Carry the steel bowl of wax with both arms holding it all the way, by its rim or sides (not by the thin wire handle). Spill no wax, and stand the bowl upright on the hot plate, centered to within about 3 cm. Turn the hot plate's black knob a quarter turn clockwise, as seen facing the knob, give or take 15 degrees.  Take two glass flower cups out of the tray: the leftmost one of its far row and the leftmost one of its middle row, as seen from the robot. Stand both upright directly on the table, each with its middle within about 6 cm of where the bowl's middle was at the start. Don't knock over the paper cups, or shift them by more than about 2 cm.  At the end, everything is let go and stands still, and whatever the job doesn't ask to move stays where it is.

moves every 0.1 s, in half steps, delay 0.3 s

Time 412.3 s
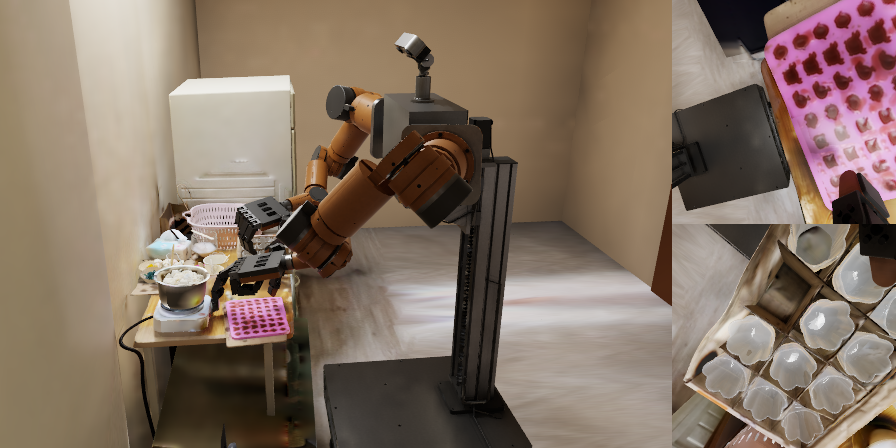C521 R430705738493600501600507506034e484650847 L438711663509597523416520449128e494643583 E500549

L500506502
L501502506
L500500512e515510510
L498500516e517510512
L498502514
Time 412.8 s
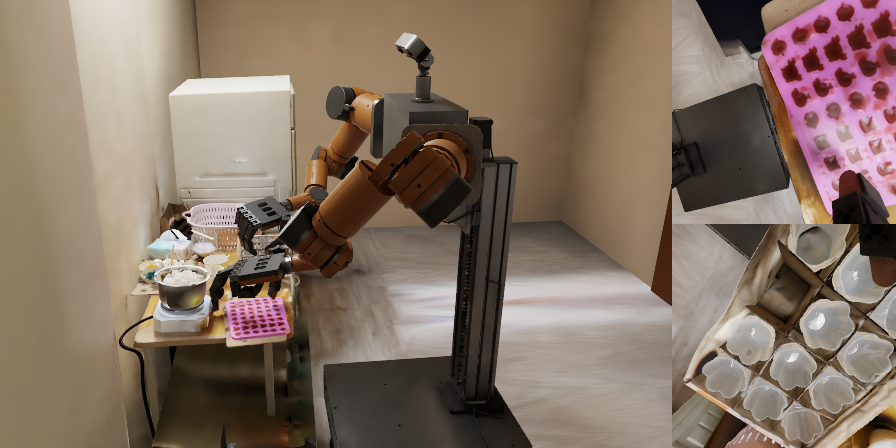C521 R430705738493600501600507506034e484650847 L438713663509597523416520449128e495643585 E500549

L498500514
L500500514
L500502516
L498504516
L499492508
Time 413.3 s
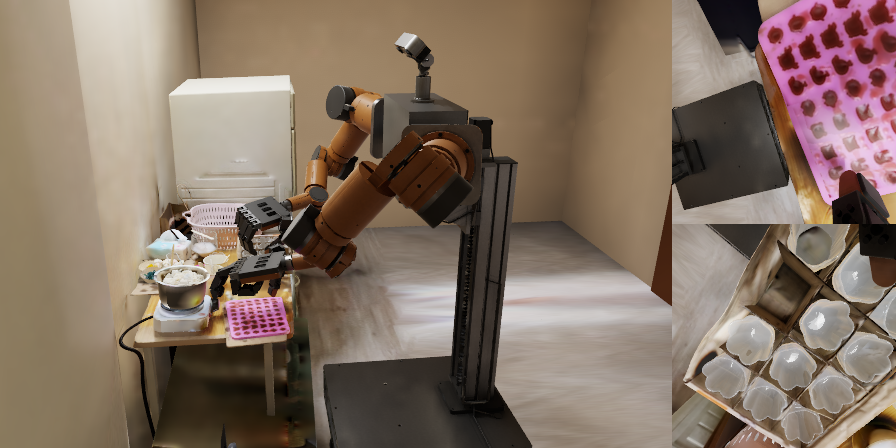C521 R430705738493600501600507506034e484650847 L438713667509597522417520449128e498644588 E500549

L500478500
L501476494e498506486
L501480490e498508482
L504490482508498501500
L506492481514498502500
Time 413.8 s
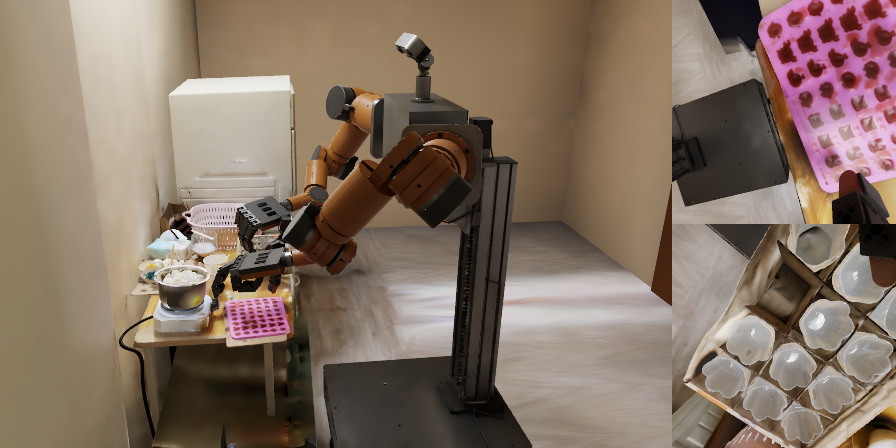C521 R430705738493600501600507506034e484650847 L438711669509597522417520448128e498643589 E500549

L514494466526500503500
L518494456540500505500
L516508456546500506500
L513518461548500506500
L510520471534500504500
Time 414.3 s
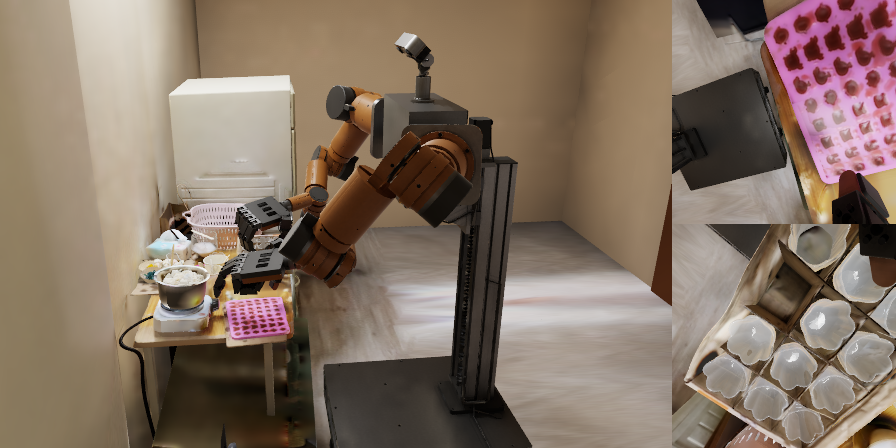C521 R430705738493600501600507506034e484650847 L439707665507593535416525451128e497647579 E500549

L507516479522500503500
L505508491512500501500
L503506494
hold
hold
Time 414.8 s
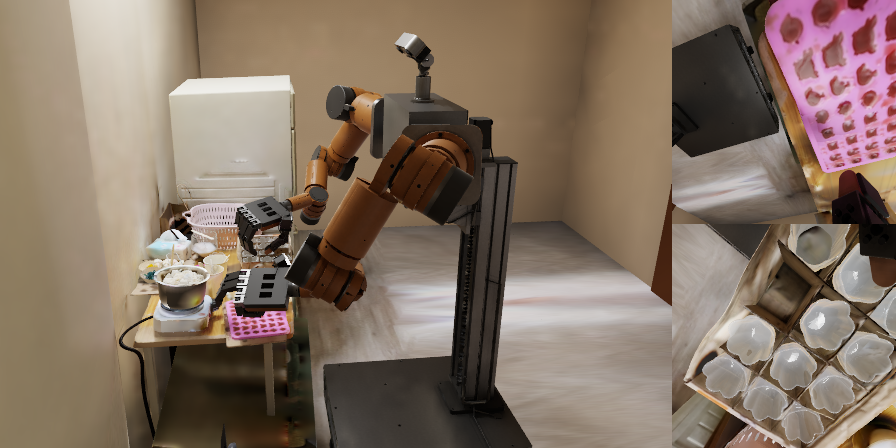C521 R430705738493600501600507506034e484650847 L442709657503574568415538463128e502653563 E500549

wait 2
L497500506488502498500
L495500511476502497500
L489496521462500495500
L485496526450500494500
L484492532450500494500
L486494530452500494500
